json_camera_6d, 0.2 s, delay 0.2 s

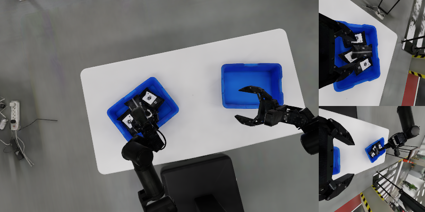R 305 -16 908, -72 -23 65, 5 -96 -28, 103. L -83 46 1109, -25 -35 90, 86 -51 4, 85. Camera 1233, 0 -7 -100
{"right": {"position": [0.305, -0.016, 0.908], "rotation": [-0.691, 0.166, -0.703, 0.052, -0.959, -0.277], "gripper": 0.103}, "left": {"position": [-0.083, 0.046, 1.109], "rotation": [-0.444, -0.788, -0.427, 0.861, -0.507, 0.040], "gripper": 0.085}}

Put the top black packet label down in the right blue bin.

{"right": {"position": [0.291, -0.024, 0.898], "rotation": [-0.724, 0.253, -0.642, -0.087, -0.956, -0.279], "gripper": 0.103}, "left": {"position": [-0.092, 0.037, 1.122], "rotation": [-0.468, -0.810, -0.353, 0.847, -0.525, 0.081], "gripper": 0.084}}
